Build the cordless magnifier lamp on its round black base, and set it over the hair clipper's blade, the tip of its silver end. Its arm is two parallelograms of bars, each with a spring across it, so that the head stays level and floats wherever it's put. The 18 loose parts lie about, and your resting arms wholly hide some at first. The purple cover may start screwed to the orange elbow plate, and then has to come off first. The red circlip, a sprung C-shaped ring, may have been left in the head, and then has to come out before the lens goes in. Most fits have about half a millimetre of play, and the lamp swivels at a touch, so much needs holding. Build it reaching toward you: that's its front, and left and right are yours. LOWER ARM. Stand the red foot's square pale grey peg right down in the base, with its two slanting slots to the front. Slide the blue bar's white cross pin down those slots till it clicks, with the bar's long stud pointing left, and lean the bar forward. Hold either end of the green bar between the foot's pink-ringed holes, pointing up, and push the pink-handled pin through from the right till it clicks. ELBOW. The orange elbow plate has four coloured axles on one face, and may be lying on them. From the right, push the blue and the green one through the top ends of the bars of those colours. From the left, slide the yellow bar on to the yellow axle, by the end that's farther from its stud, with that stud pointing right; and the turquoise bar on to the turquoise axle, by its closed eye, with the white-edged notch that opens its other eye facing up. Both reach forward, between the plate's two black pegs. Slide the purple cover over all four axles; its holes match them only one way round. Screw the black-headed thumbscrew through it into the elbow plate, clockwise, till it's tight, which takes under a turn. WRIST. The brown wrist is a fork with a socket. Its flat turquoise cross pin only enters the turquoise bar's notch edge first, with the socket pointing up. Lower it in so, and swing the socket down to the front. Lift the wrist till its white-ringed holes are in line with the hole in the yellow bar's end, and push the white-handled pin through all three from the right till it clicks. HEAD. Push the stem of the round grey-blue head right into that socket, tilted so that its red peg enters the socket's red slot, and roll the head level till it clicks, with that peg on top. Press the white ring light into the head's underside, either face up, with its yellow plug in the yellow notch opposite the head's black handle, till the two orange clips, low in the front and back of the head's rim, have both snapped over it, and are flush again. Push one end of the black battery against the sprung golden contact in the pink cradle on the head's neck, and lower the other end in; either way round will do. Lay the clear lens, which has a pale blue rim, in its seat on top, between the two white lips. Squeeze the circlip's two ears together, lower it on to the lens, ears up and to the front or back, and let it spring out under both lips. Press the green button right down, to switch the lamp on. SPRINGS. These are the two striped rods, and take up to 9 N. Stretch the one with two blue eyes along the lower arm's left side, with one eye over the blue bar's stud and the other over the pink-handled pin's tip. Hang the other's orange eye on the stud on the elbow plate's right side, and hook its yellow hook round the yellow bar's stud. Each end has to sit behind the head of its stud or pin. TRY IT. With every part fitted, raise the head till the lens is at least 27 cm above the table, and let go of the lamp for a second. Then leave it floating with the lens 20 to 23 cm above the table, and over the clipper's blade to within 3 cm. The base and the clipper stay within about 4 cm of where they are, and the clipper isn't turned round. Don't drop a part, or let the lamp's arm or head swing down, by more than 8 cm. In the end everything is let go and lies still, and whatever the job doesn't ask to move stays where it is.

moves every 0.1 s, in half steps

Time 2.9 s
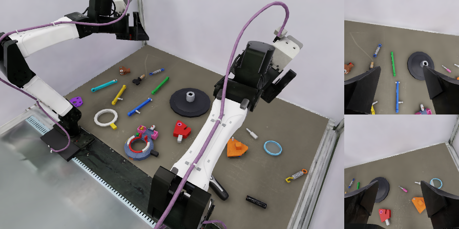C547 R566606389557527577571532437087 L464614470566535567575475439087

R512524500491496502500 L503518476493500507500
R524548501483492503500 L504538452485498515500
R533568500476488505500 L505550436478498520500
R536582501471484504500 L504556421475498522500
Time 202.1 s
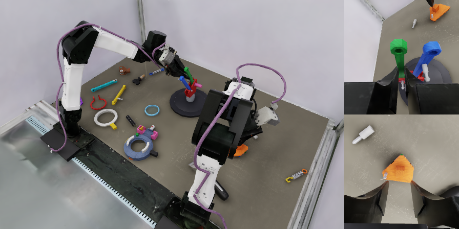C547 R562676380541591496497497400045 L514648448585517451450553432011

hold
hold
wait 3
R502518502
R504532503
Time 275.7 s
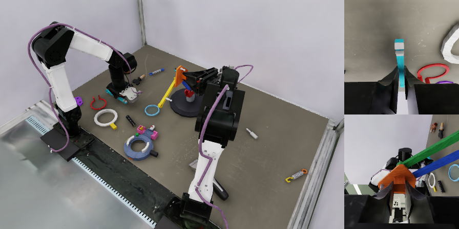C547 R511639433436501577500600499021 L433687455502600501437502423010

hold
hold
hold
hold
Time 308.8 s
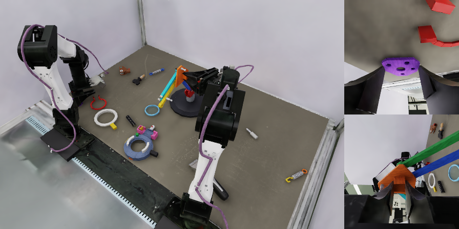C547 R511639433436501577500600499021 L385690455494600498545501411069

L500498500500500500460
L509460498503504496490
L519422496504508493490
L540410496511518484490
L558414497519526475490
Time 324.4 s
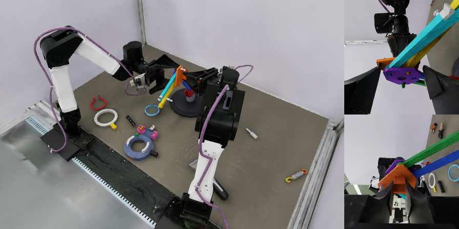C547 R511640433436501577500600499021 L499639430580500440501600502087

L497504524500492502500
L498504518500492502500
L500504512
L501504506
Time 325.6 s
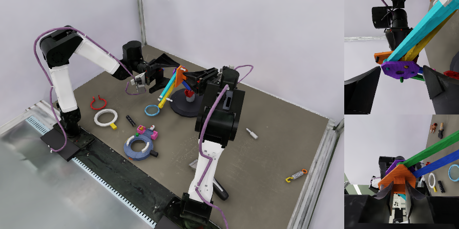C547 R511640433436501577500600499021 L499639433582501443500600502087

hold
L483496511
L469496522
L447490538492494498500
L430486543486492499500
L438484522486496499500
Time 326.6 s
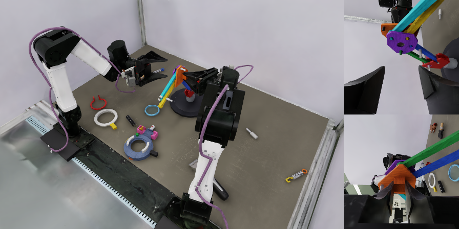C547 R511640433436501577500600499021 L487639444590494456499599485069

L454478538454470495500
L455480540455468493500
L455482540455466493500
L455486540455466493500
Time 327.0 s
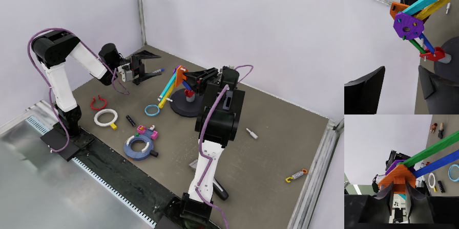C547 R511640433436501577500600499021 L481640449595487473502593465069

L455492542452466494500
L456496544455466493500
L456504546452464494500
L454510544452464494500
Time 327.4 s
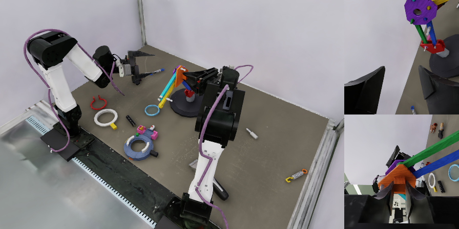C547 R511640433436501577500600499021 L475641455598484492509584447069

L454512544452464494500
L454516546452464494500
L454524546452464494500
L454532546450464496500
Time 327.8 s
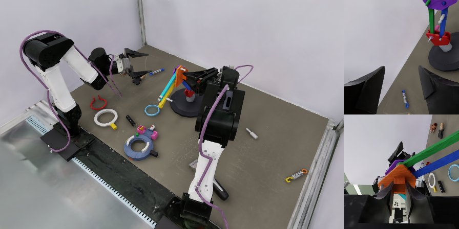C547 R511640433436501577500600499021 L469644461598483512520572433069

L454538546450464496500
L454538546450464496500
L452544545450464496500
L452548543450464496500
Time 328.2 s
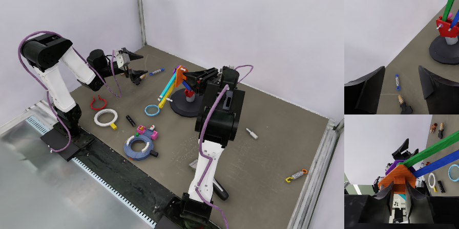C547 R511640433436501577500600499021 L464649467594488532533556424069

L453552541450464496500
L453554541450466496500
L453556541450466496500
L451560541450466496500
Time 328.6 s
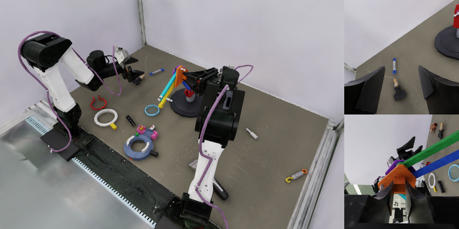C547 R511640433436501577500600499021 L458656474587498549546539420069

L453568539450466496500
L455572540450466496500
L458576538452466496500
L464568538456468495500
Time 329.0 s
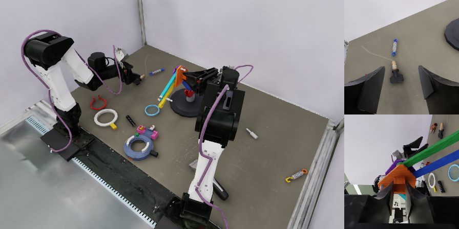C547 R511640433436501577500600499021 L451666479578512561558521422069

L473548533466474495500
L480536531475478493500
L485526525481482492500
L489524522485486493500
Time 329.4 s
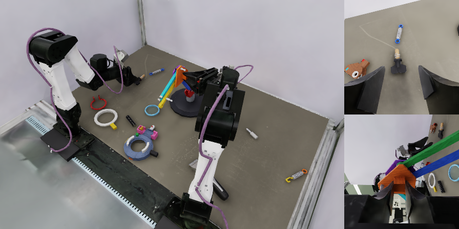C547 R511640433436501577500600499021 L448673483571522567567510427069

L492516519489490494500
L496508520493492493500
L496504518495492493500
L497504516495492493500
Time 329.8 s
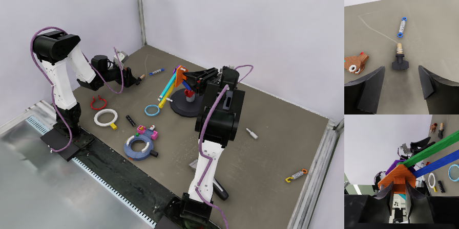C547 R511640433436501577500600499021 L446677484568526569570506429069

L497502516495492493500
L499500516497494493500
L501496515499494494500
L502494511499496494500
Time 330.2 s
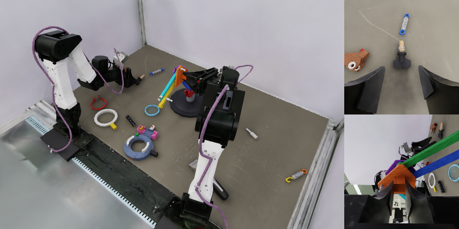C547 R511640433436501577500600499021 L445679485566528570572504431069

L504490509501498494500
L504488509503498495500
L506486509503500495500
L506486509503500495500
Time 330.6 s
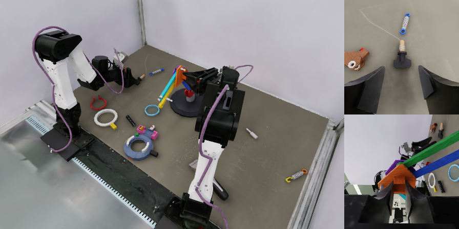C547 R511640433436501577500600499021 L445679485566528570572504431069

L506486509503500495500
L505490505
L502494502
L502494502
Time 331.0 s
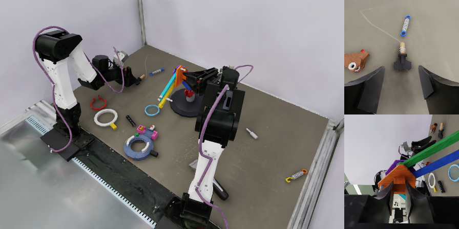C547 R511640433436501577500600499021 L446678486566527571573503431069

L502494502
L502494500
L502496498
hold
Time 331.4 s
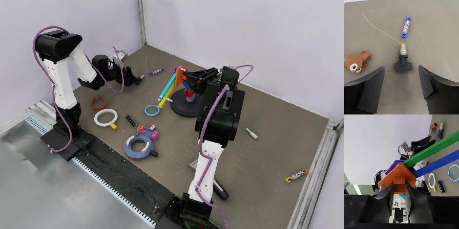C547 R511640433436501577500600499021 L446678487566525571573503432069

hold
hold
hold
L510516502
L515530505
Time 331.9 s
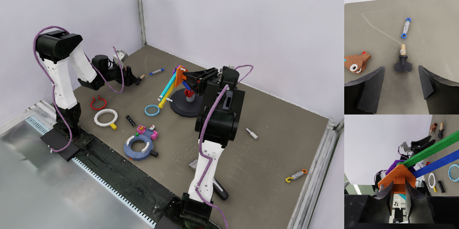C547 R511640433436501577500600499021 L446678487566525571573503431069

L518538510500502500500
L518532512
L518508512507502497500
L520498512507502495500
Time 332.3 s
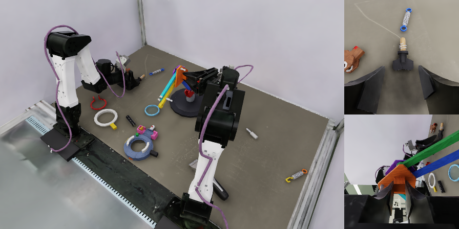C547 R511639433436501577500600499021 L447685488566527570572502431069

L516498509507502497500
L517506508
L514508503
L514510503
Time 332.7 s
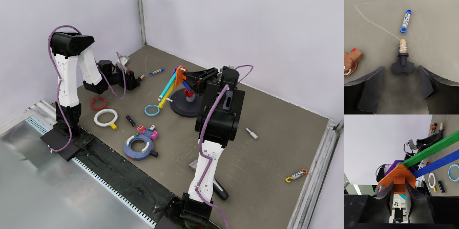C547 R511639433436501577500600499021 L448686489566526570572502431069

L513508507
L515506507
L513504505
L510500500
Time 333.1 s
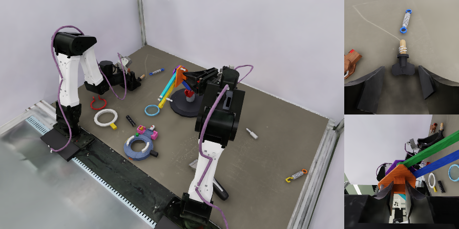C547 R511639433436501577500600499021 L449687490567525570572503431069

L508500500
L506500499
L506502499
L504502499
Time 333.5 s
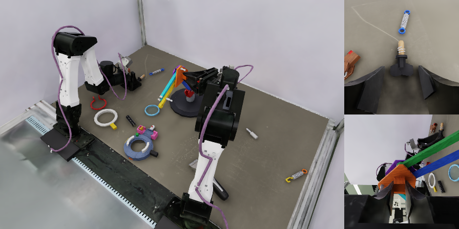C547 R511639433436501577500600499021 L450687489567525570571503430069

hold
hold
hold
hold
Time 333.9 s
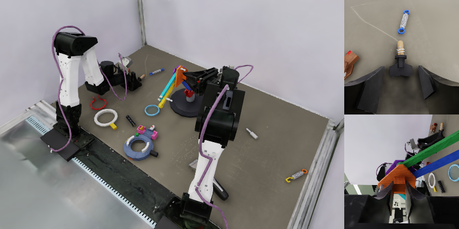C547 R511639433436501577500600499021 L450687489567525570571503430069

hold
hold
hold
L500500500500500500460
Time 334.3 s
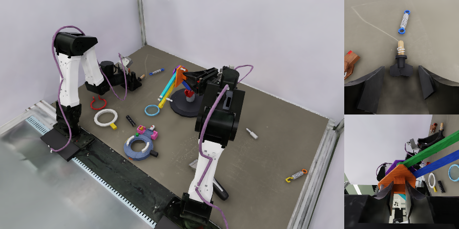C547 R511639433436501577500600499021 L450687489567525570572503430064

L500500500500500500460
L500500500500500500460
L500500500500500500460
L500500500500500500460
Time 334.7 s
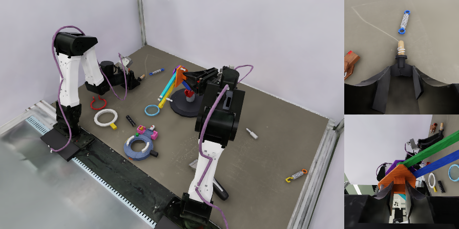C547 R511639433436501577500600499021 L450687489567525570572503430043

L500500500500500500460
L507460493502506500490
L513418486504512503490
L526400471509526506490
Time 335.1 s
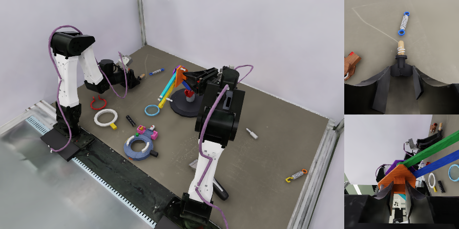C547 R511639433436501577500600499021 L450682489568524570571504430043

L537396457515538507490
L544432442516548513490
L545472428508552520490
L546476426510554522490
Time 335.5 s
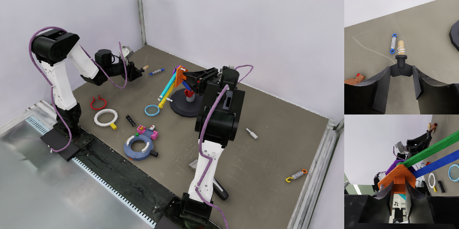C547 R511639433436501577500600499021 L456669484579520559557512419043

L547460428516556520490
L546448432521556517490
L545450430521558517490
L543456427519558518490
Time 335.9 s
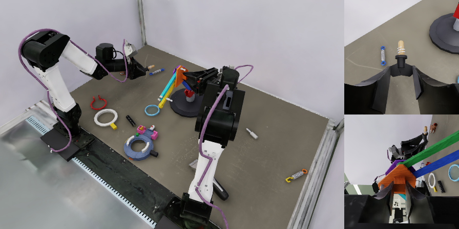C547 R511639433436501577500600499021 L463661477589520541536524410043

L544458425517558518490
L542458423517558518490
L541458420517556518490
L537458420517556518490
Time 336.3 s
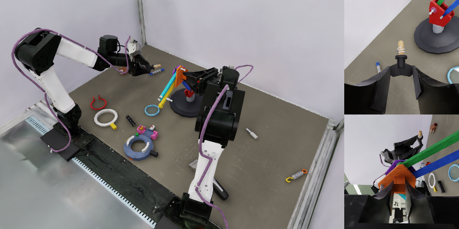C547 R511639433436501577500600499021 L470653470595523521512535407043

L535458419517556516490
L532458421517558516490
L531460419517558516490
L529460416515558517490
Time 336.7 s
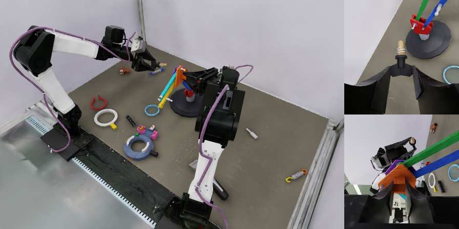C547 R511639433436501577500600499021 L477644463596527501488546412043

L528464414515558517490
L526470413512558519490
L523478415510556520490
L518496422504546519490
